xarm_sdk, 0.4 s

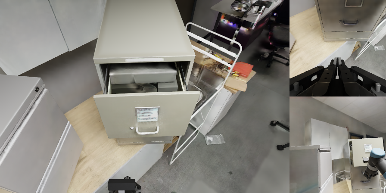R 338 -84 385, 47 -49 -73, -70 -71 2, 1. Camera 150 -1 1177, 45 -45 -77, -71 -71 0
arm.set_servo_cartesian([337.7, -84.2, 384.7, 178.1, -42.8, -43.5])
arm.set_gripper_position(11)

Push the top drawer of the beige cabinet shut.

arm.set_servo_cartesian([338.3, -103.0, 400.4, 177.6, -52.7, -43.7])
arm.set_gripper_position(4)
